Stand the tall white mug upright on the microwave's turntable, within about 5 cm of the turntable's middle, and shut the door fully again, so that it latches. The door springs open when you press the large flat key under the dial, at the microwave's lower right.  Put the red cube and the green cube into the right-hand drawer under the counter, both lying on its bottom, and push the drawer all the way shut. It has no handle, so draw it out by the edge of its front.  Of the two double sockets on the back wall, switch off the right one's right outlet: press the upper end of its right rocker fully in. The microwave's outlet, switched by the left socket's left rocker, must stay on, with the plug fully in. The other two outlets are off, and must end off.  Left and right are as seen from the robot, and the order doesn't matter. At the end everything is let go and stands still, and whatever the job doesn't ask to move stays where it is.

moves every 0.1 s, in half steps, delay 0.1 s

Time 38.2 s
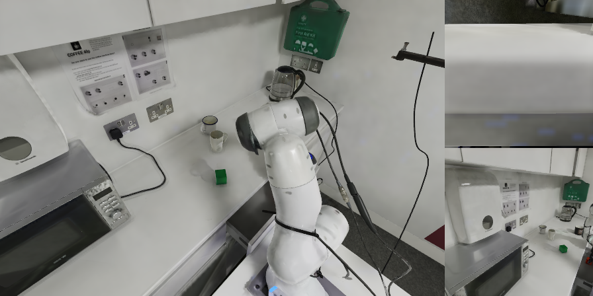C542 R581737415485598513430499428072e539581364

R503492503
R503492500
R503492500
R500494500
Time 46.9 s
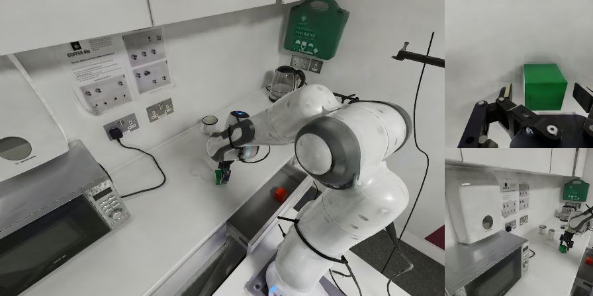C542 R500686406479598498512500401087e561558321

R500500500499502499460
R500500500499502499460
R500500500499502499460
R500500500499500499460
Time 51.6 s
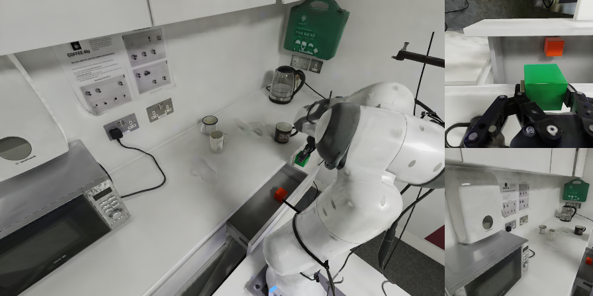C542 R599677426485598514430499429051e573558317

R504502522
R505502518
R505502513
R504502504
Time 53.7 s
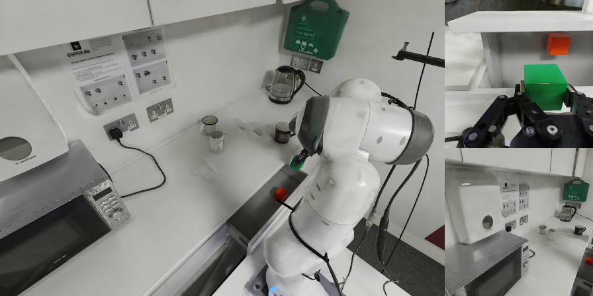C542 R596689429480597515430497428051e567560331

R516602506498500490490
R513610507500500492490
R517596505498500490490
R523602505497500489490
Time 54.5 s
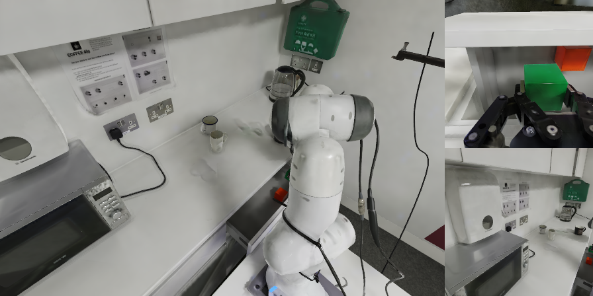C542 R595713430481597515430498428051e559569352

R521590503497500492490
R520586505498500493490
R520578502498502493490
R520572499498502493490
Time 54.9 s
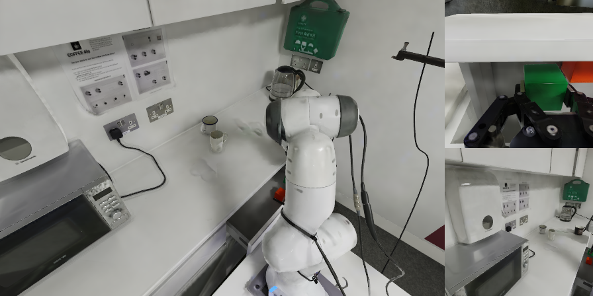C542 R595722431482597515431498428051e557574360

R520564496498502493490
R518556495498502493490
R517550494498502493490
R517542494498502493490
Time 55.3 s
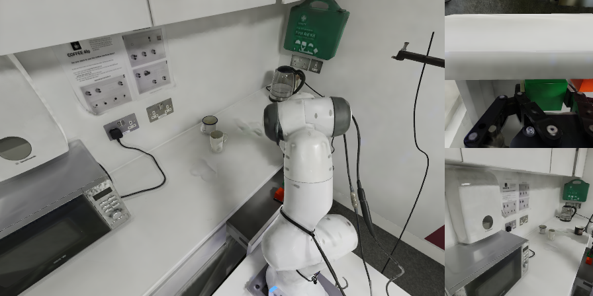C542 R595728432482597515431498428051e557578365

R517542491498502493490
R517542491498502493490
R518544489497502494490
R518542489497502494490
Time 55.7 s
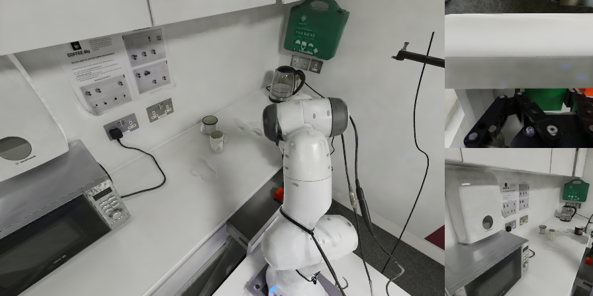C542 R595731432482597515431499428051e557580367

R518538489497502494490
R517532488497502494490
R515528489497502494490
R514526488497502494490
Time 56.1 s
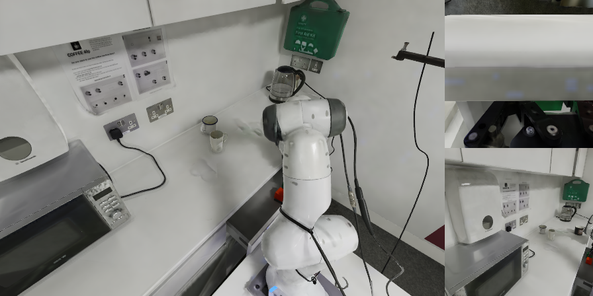C542 R595732432483597515431499428051e558581368

R512524490
R508518491
R506510497
R501504499
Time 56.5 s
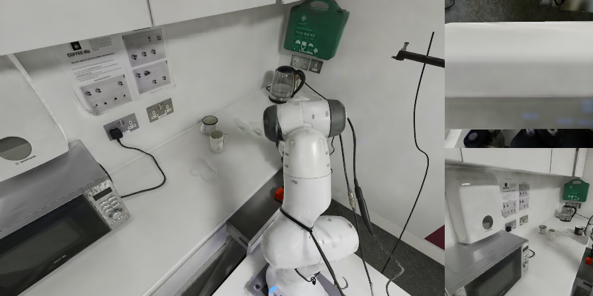C542 R597735431485598514430499428051e558582370

R500504497
R500504497
R500504497
R500504497
R500504497
R500504497
R500504497
R500504497
R500504497
R500504497500500500521
R500504497500500500521
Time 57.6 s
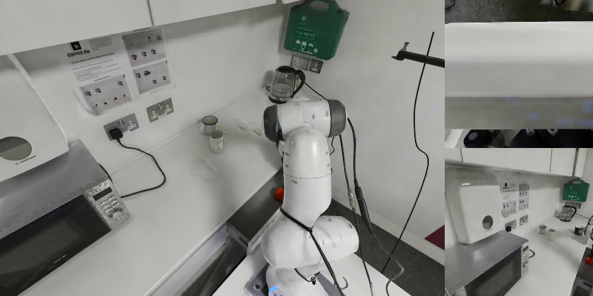C542 R597735431485598514430500428051e558582370

R500504497500500500521
R500500500500500500514
R500490506503500500505
R500484511
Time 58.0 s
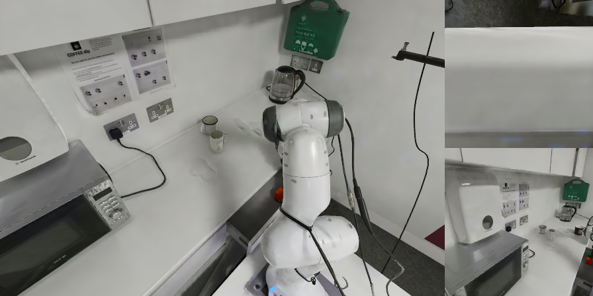C542 R597737430486598512430499428072e558584371

R499484507
R499486504
R497488500
R497488500
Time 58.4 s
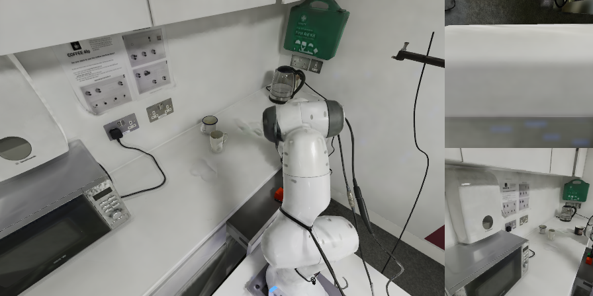C542 R597737431486598513430500428072e558584371

R497490497
R497494494
R497472492
R498450490
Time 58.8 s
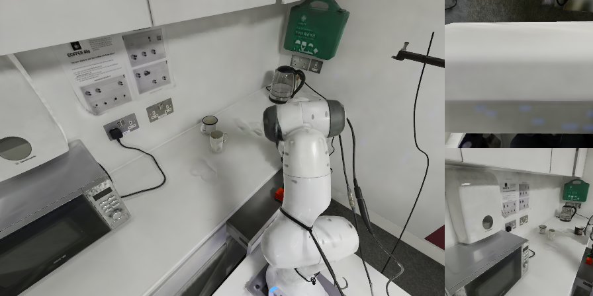C542 R597735432486598515430500429072e558582370

R498414490
R498386490
R491364486
R485354484496504504500
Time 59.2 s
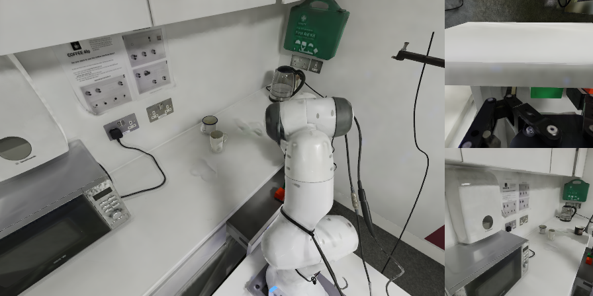C542 R600725433487598516431503428072e559577363

R486352476495504506500
R488352472496504507500
R490354469496504507500
R492356468497504506500
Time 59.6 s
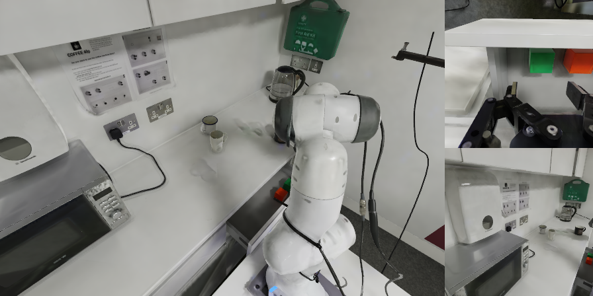C542 R601704432487598515431502427072e561566347

R489398474496504504500
R486440479496504504500
R487478482494504503500
R491500486493504499500
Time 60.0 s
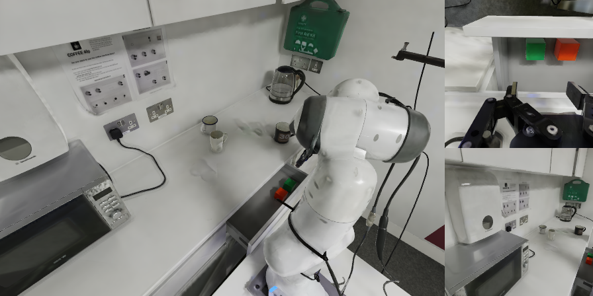C542 R600688430484597517431502427072e567560331

R495508490491504498500
R500506494491504498500
R503502497494504497500
R506502500496504499500
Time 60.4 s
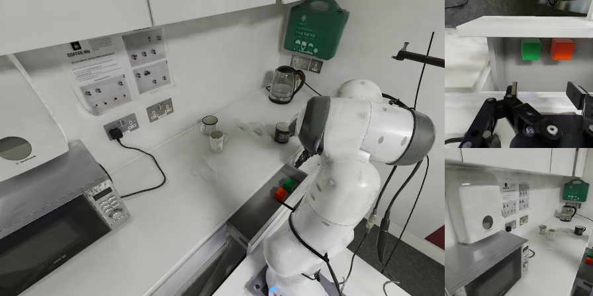C542 R599688429484598515431500427072e568560329

R507500501
R506500503
R504498504
R503500506
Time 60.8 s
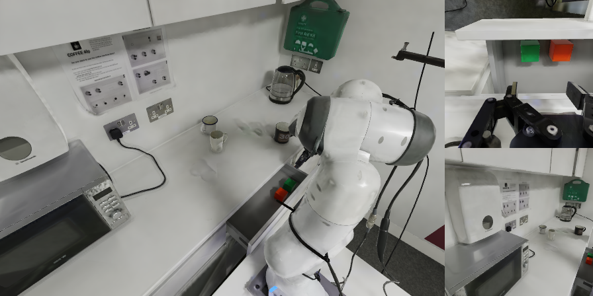C542 R599688428485598514430499429072e568560329

R503500506
R503502503
hold
hold
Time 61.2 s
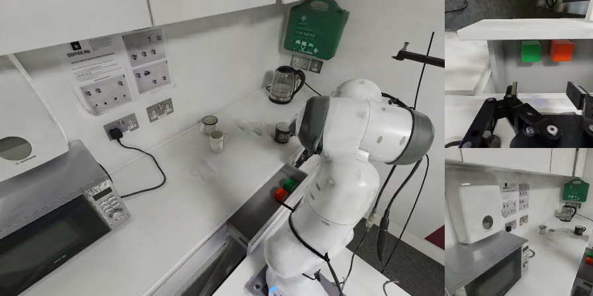C542 R599688429485598514430500429072e568560330

hold
hold
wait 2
R516504480507500507500
R535508456515500514500
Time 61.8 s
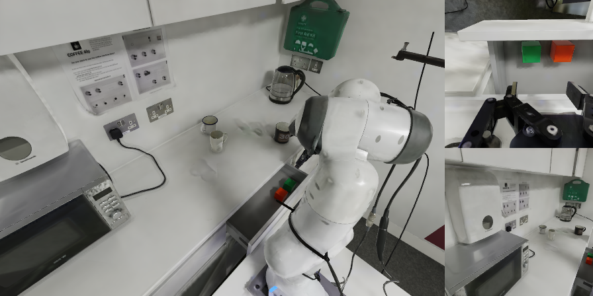C542 R600688428485598514430500429072e567560330

R532508456515500514500
R543514442519498518500
R541514438525498520500
R543516430529498524500
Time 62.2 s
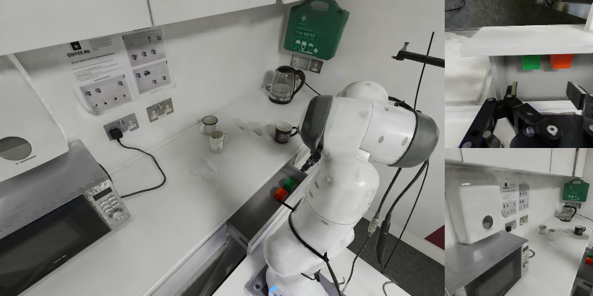C542 R606691423479596518429498429072e569560329

R541534432535498530500
R534548436538498535500
R525544455532498527500
R524566471529498521500
